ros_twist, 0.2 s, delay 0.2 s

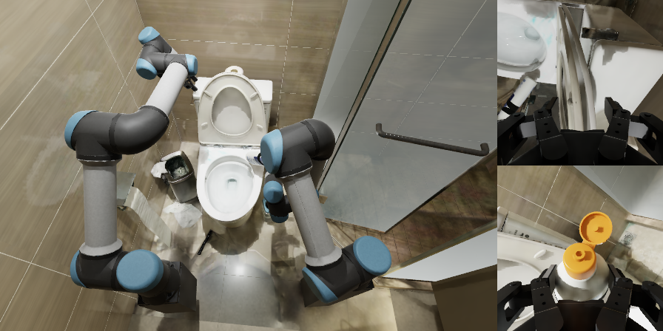R 517 -130 598, 86 -16 -48, -50 -40 -76, 57. L 828 230 820, 7 -47 -88, 100 4 6, 56. Camera -186 43 1641, 55 -4 -84, -6 -100 0

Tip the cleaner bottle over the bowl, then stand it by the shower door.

right_twist: {linear: {x: -0.015, y: -0.059, z: 0.006}, angular: {x: -0.09, y: 0.08, z: -0.12}}
right_gripper: {position: 0.018}
left_twist: {linear: {x: 0.000, y: 0.000, z: 0.000}, angular: {x: 0.00, y: 0.00, z: 0.00}}
left_gripper: {position: 0.056}
